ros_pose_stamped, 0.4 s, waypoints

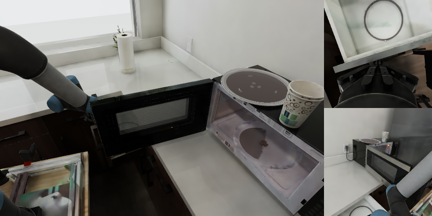R 225 571 -53, 16 -2 -99, -13 -99 0, 1. Camera 386 -333 705, 22 75 -62, 96 -29 0
pose: {position: {x: 0.2249, y: 0.5711, z: -0.0525}, orientation: {x: 0.995, y: -0.065, z: 0.081, w: 0.005}}
gripper: {position: 0.0014}

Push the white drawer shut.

pose: {position: {x: 0.3519, y: 0.5951, z: -0.0586}, orientation: {x: 0.960, y: -0.065, z: 0.271, w: 0.017}}
gripper: {position: 0.0000}
